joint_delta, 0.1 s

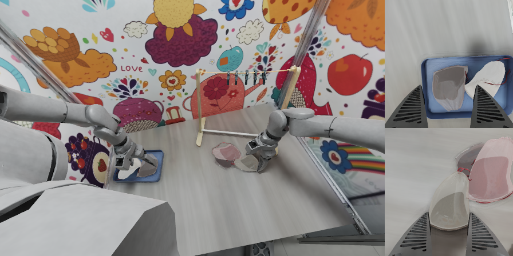R joints 1 -32 -93 -74 -10 -11 56, 432 -90 14, -9 15 -99, 85 52 0, 91. L joints -54 78 159 -95 63 -30 -16, 296 475 79, 0 0 -100, -15 99 0, 118. Base. Head 15 55. Camera 51 41 819, 55 24 -80, 22 -97 -14

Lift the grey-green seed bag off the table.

R504488500474501488506494 L500500500500500500500501 B500500500 E500499
